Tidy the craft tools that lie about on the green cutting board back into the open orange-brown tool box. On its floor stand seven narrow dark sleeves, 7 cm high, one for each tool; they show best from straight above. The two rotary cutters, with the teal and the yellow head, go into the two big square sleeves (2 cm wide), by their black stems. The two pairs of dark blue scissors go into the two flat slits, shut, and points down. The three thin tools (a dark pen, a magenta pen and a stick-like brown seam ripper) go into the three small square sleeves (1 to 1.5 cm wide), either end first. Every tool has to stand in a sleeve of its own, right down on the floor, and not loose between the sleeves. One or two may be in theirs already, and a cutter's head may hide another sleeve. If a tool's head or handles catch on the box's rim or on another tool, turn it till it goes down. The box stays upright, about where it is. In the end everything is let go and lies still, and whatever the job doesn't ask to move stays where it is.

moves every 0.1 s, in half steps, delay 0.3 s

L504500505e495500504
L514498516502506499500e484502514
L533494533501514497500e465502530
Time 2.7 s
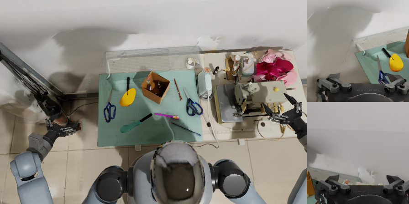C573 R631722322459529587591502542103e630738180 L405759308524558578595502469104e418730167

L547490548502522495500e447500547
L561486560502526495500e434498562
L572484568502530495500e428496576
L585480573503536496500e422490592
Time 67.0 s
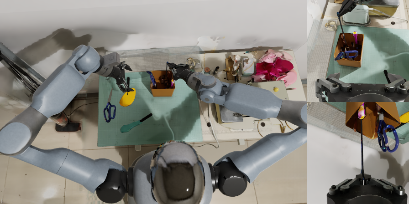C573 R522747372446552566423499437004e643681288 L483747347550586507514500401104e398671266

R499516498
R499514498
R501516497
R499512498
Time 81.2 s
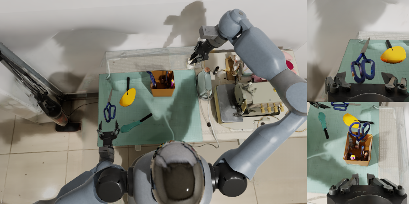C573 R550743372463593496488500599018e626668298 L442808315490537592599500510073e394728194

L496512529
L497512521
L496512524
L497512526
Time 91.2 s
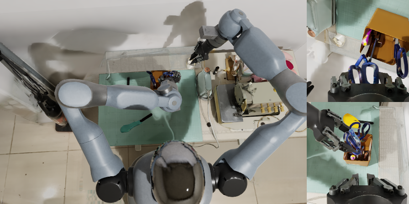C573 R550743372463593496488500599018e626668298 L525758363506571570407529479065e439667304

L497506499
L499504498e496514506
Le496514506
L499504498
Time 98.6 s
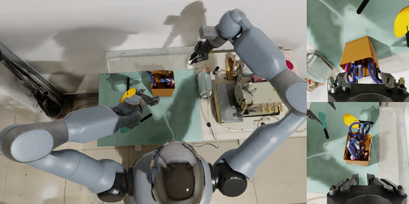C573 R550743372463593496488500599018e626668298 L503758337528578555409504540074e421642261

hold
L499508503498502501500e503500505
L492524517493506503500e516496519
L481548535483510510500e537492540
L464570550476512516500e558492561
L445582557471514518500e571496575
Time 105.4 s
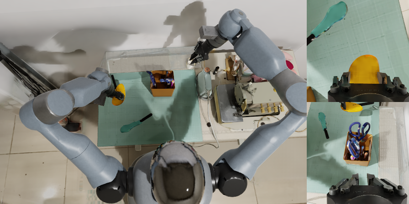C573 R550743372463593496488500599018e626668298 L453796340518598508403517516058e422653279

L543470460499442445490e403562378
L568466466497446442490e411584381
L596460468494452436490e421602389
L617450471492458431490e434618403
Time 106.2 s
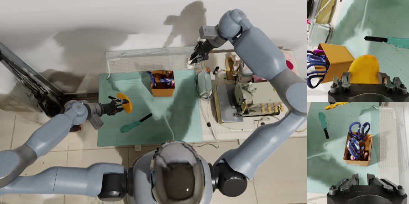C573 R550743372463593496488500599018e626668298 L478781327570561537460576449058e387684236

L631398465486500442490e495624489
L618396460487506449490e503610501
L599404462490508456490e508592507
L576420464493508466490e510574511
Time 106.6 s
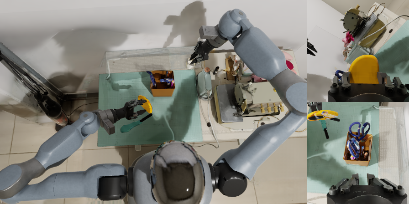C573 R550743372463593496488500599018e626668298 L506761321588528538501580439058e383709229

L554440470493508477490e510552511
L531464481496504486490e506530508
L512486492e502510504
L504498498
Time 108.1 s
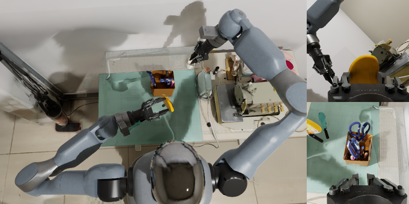C573 R550743372463593496488500599018e626668298 L526744323590501544531570436058e389740233

L510492582495458485490e575610527
L506490570496460486490e582600528
L505486557498464490490e581586526
L503486543497470493490e573568523
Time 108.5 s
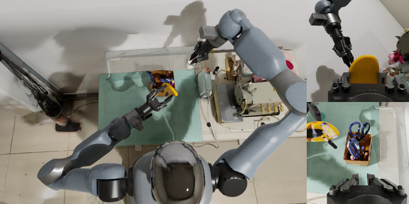C573 R550743372463593496488500599018e626668298 L528744341572496569555564447058e401761237

L501486530497478493490e558548519
L501490515500486496490e536528510
L499496507e515510504
hold
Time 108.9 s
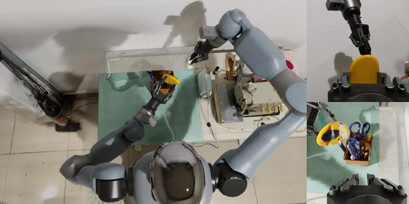C573 R550743372463593496488500599018e626668298 L529741351554494584570559459058e414775242

hold
hold
hold
L497512504499488498490
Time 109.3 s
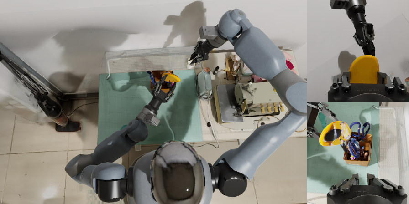C573 R550743372463593496488500599018e626668298 L529741352552493585571559461058e419779242

L495524504499474498490
L502526499497480499490
L502526499497484499490
L495524503499482498490
L502530499499484498490e554530470
L499524503499486498490e549526468
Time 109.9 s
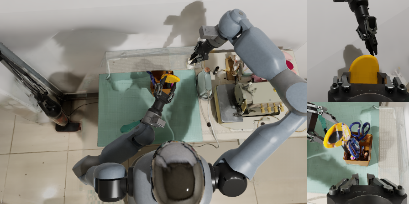C573 R550743372463593496488500599019e626668298 L527744353538492592577558474058e426784240

L501524502497492499490
L498520501
L500518500498498501490
L500516500e522510472
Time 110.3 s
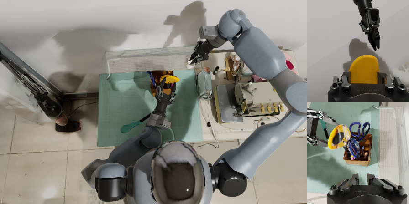C573 R550743372463593496488500599019e626668298 L527748353529492595580557480058e434788236

L500516500500498500490e522510472
Re500500500 L498512501e502500495
L499510503
L501510502
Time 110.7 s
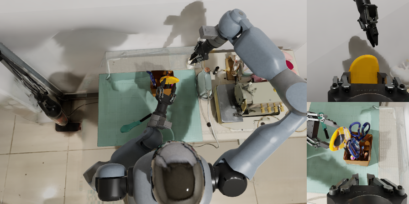C573 R550743372463593496488500599019e626668298 L527751353528493596580557481058e436789233

Re500500500 L500508500e495498504
L500508500500498500490
Re500500500 L500506500e497498508
L500508500
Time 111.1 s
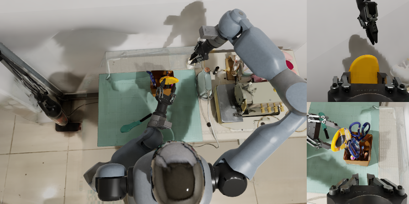C573 R550743372463593496488500599019e626668298 L527753354527492596580557482058e436789233

Re500500500 L500504500e493498508
L500508500
L500510500500498500490
Re500500500 L500508500e498500505
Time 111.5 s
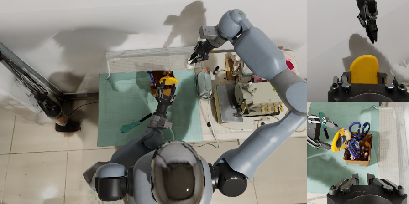C573 R550743372463593496488500599019e626668298 L527754354526492596580557483058e435789234

L502508499
L501508502
Re500500500 L501508502e497498504
L500508500
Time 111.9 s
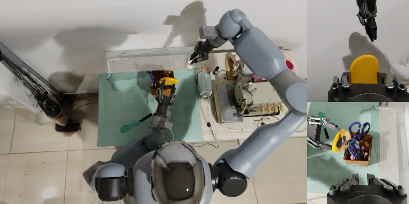C573 R550743372463593496488500599019e626668298 L527755354525492596580557483058e435789234

Re500500500 L500506500e495498509
L500508500500498500490
L500506500
L502504499
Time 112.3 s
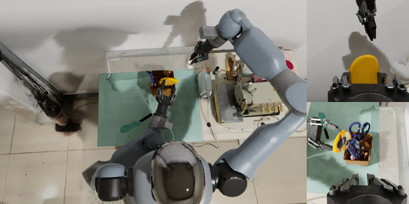C573 R550743372463593496488500599019e626668298 L527756354525492596580557483058e434789235

hold
hold
hold
hold
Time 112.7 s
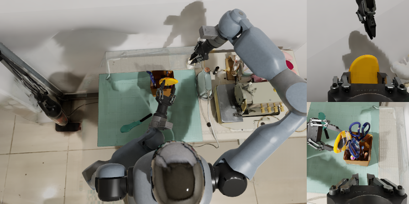C573 R550743372463593496488500599019e626668298 L527757354525492597580557484058e434789235

L500504500
L501506502
Re500500500 L500504500e497498504
L500506500499500498490
Re500500500 L501504502e495498509
L499506503
Re500500500 Le494496512
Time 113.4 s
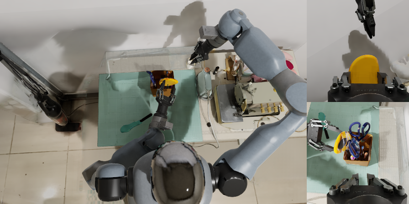C573 R550743372463593496488500599019e626668298 L527758354524492597581557484058e434789235

L500506500500498500490
L501504502
Re500500500 Le497498508
L499504503
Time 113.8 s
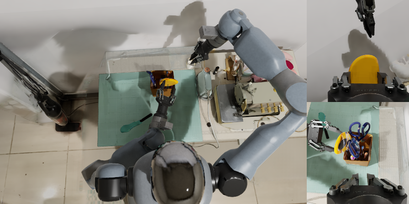C573 R550743372463593496488500599019e626668298 L527759354524492597581556485058e433788236

Re500500500 L498504501e494498510
L498508501498498501490
Re500500500 L499504503e497498512
L500506504
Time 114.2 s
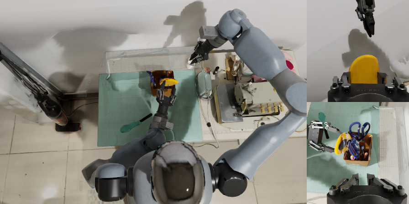C573 R550743372463593496488500599019e626668298 L527760354523492597581556485058e433788237

hold
hold
hold
hold
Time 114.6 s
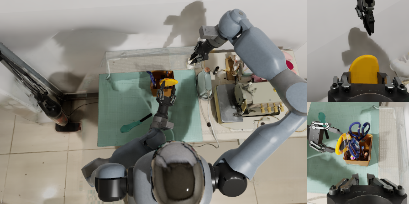C573 R550743372463593496488500599019e626668298 L527761355522493597581556485058e433788238

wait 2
L499510503497500499490
L499520503
L498524505
L498524505497500499490
L497518504e506504484
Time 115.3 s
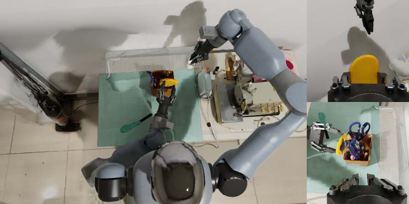C573 R550743372463593496488500599019e626668298 L527762355523494597582556484058e433788238

L496516502e508504481
L499516503497500499490
L499518503
L499514503497498499490
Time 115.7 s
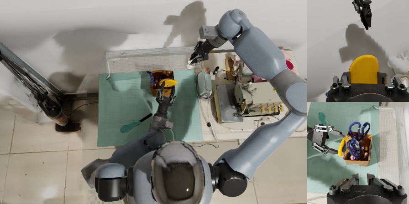C573 R550743372463593496488500599019e626668298 L526766356523494597582555484058e433788236

L499514503e516506486
L501512502
L500512500
L498512501498498501490
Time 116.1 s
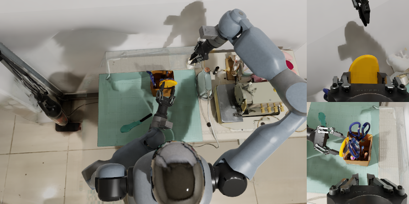C573 R550743372463593496488500599019e626668298 L526768356522496597582555484058e434788235

L498510501
L501508502
L501510502497498499490e516506483
L500512500e519508480
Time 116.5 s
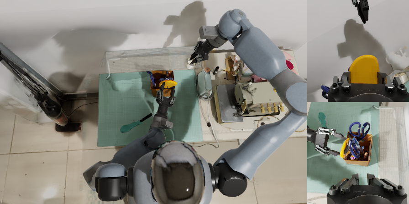C573 R550743372463593496488500599019e626668298 L526770356522496597582555484058e435789233

L498512501
L499512503
L501510502
L500508500497498499490
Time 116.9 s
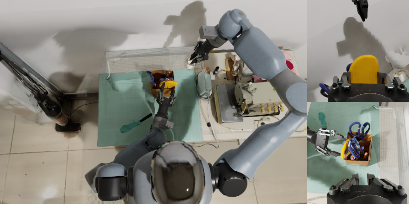C573 R550743372463593496488500599019e626668298 L526772357521497598582554484058e437790231

L500504500e512504488
hold
hold
hold
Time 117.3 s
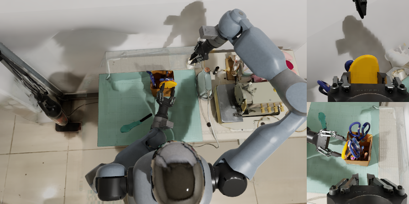C573 R550743372463593496488500599019e626668298 L527774357521498598583554484058e438790231

hold
L500500500500500500514
L500500500500500500512
L500500500500500500510
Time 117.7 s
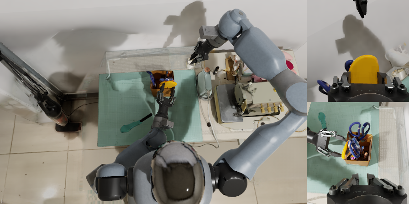C573 R550743372463593496488500599019e626668298 L527774357520498598583554484058e439791230

hold
hold
hold
hold
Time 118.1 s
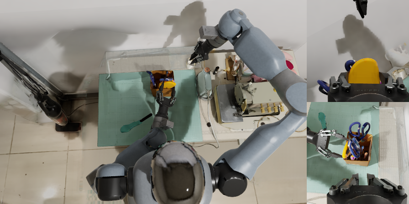C573 R550743372463593496488500599019e626668298 L526774357520498598583554484068e438790229

L498498490500506500500
L497496479500512500500
L493496477501514502500
L494496478500512500500
L495498485500508500500
L493490486500510500500
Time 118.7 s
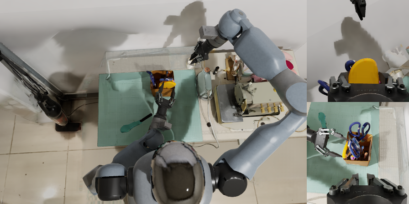C573 R550743372463593496488500599019e626668298 L526773354527498596581554478068e434788228

L491482485500514500500
L486474484500514500500e461476487
L489474485500512500500e465476486
L486476484500512500500
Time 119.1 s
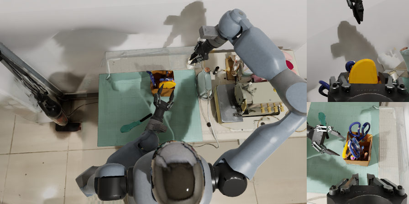C573 R550743372463593496488500599019e626668298 L525771351534498594579554472068e426784227

L489480485502512499500
L492488493502506499500
hold
hold
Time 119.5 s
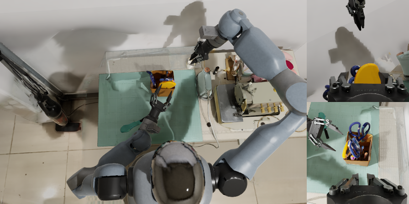C573 R550743372463593496488500599019e626668298 L523766348543498590576554465068e419780226

hold
R481494507499500494500e471484514
R442482518501500479500e415454531
R431476522504498476500e398446533
R460482514505498487500e441470517
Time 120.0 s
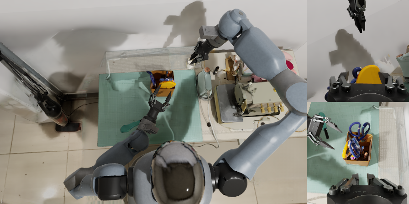C573 R549743372465593495488501599019e622666300 L522766347543498590576554465068e417778225

R498496510
R507502506
hold
hold
